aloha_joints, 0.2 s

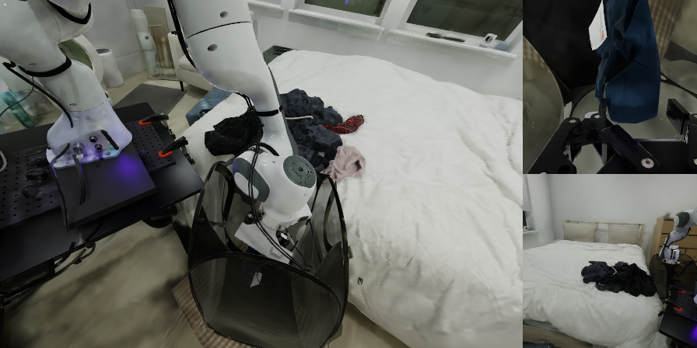R joints -49 55 -14 -103 20 148 -102, 254 -523 36, -8 10 -99, -40 91 12, 68. Camera 49 -698 638, 47 49 -74, 79 -61 9
[-0.856, 0.962, -0.239, -1.799, 0.355, 2.591, -1.775, 0.78]

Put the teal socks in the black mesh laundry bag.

[-0.863, 0.965, -0.234, -1.792, 0.360, 2.594, -1.775, 1.00]
